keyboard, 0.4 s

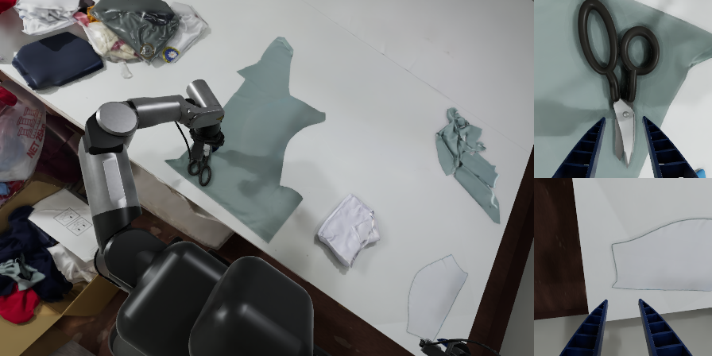R 762 899 -358, 28 96 5, 45 -17 87, 39. L -57 984 349, -4 99 -13, -97 0 26, 47. Camera 1019, 17 96 23, 98 -18 0

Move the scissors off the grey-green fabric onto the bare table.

L> a1 f17
